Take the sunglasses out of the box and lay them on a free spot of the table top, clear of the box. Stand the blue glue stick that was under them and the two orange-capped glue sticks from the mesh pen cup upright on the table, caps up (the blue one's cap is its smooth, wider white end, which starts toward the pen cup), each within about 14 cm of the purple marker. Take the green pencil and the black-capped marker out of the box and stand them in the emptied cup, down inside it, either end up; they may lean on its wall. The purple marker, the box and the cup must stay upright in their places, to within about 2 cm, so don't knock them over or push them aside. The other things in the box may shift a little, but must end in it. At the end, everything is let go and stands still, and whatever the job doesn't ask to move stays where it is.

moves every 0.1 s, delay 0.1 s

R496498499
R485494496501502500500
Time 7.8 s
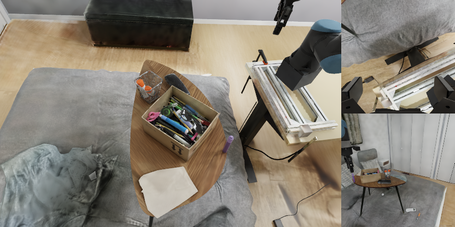C555 R596621431499600499532502595085

R468488491503504501500
R450484485504507501500
R434483476505509502500
R422486466505510503500
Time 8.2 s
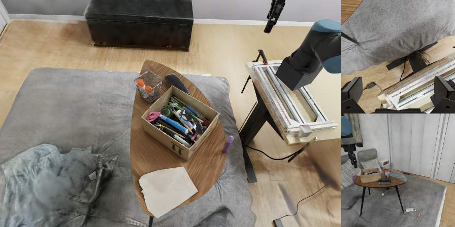C555 R584617428497600502537499593085

R414492455506511504500
R409501444505512505500
R410511433505513506500
R414522424504512507500
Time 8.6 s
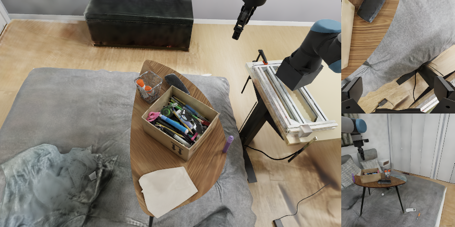C555 R553614411492599510550496586085

R423531419504511507500
R434537419503511507500
R447540423502510506500
R461539433502508505500
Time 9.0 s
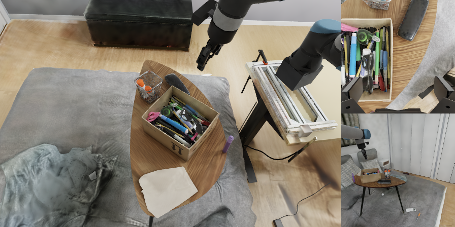C555 R525624383485598515562497578085

R473533448501506504500
R485522467501504503500
R494512485
R500505496
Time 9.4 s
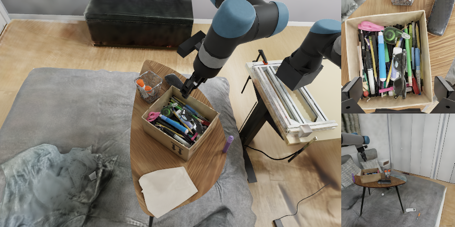C555 R516633366481597518568500573085

R501503499
R501502499
R501503499
R501503500
R501502500
R501502500
R501502500
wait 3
R503519498
R511559494
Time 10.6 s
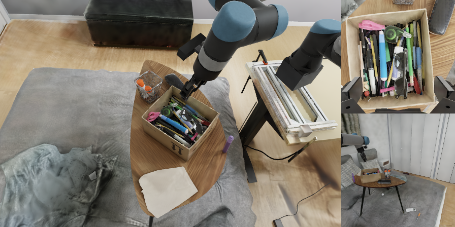C555 R516635365481597518568500573085

R522594493
R524588495
R515547498
R505513499
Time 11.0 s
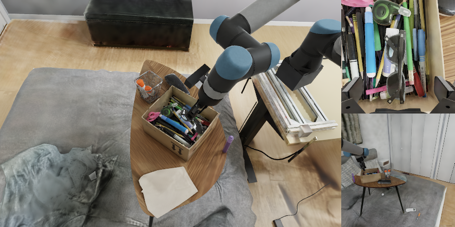C555 R523662363481597518568500573085

hold
hold
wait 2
R498504501500500500460
R497510502500500500460
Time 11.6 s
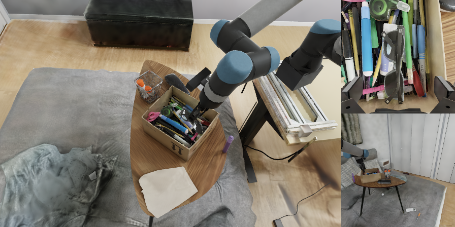C555 R523664363481597518568500573085

R496515503500500500460
R497516504500500500460
R496515504500500500475
R496516504500499500485
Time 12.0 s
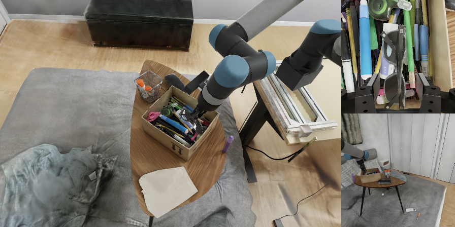C555 R522668363481596518568500573040

R496516504500499500494
R497516505
R497513504
R497511504
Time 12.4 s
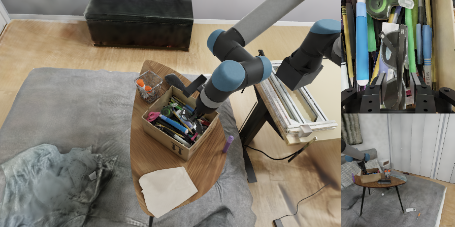C555 R521673364480596518567500574030

R498509503
R498508503
R499506502
R499503502
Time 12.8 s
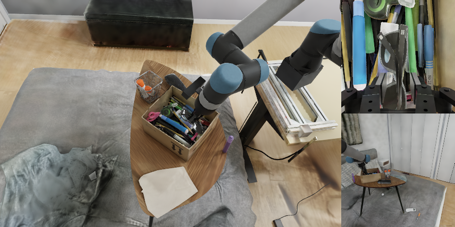C555 R520676365480596518567500574030

R500502501500500499470
R500501501500500499470
R499501501500500499471
R499500501500500500486
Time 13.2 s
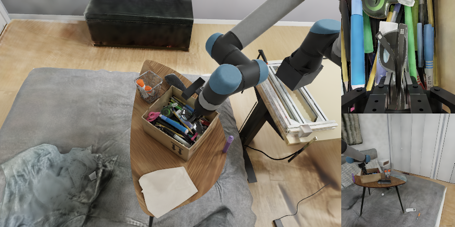C555 R521677365481597518567499574011

R499500500500500500493
R500500500500500500493
R498495502500500500493
R497490503
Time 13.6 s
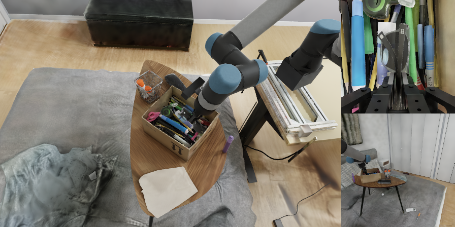C555 R520677365481597518567500574007

R495486504
R495484503
R494482503
R494480502
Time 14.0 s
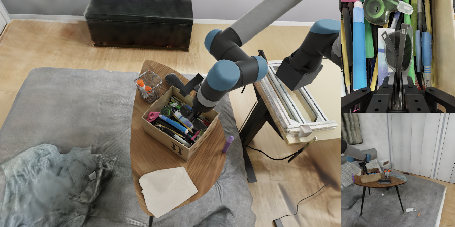C555 R519674367482597518567499574007

R494480500
R494480499
R493480498
R493479497
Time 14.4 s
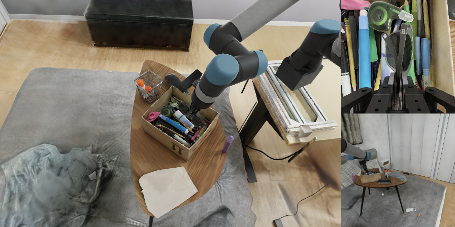C555 R518669367482597518567499574007

R493479496
R494480496
R494480496
R495481496
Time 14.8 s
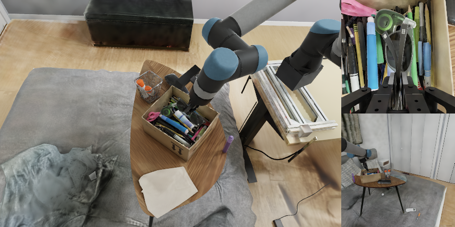C555 R516663366482597518567499574007

R494481496
R495482496
R494481496
R495483496
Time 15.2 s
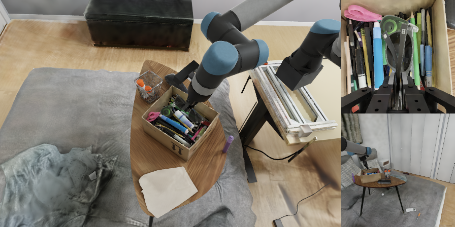C555 R514658365481597518567499574007

R496488496
R499494497
R500498498
R500498499
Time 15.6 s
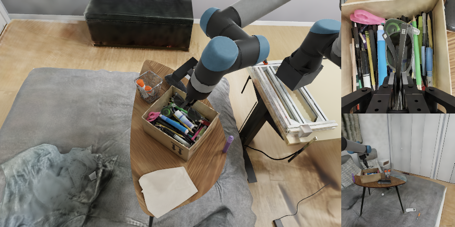C555 R513655365481597518567499574006

R500498499
R500498498
R500498499
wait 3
R497499498499501500494
R489499493498503501494
R477499486495506502494
R465501480494509503494
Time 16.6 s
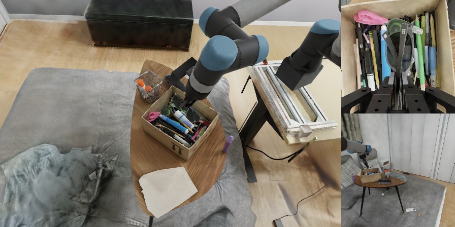C555 R511654363481597517569501573006

R457502475492512503494
R452504472491514503494
R450506472489515503494
R450508472488515503494
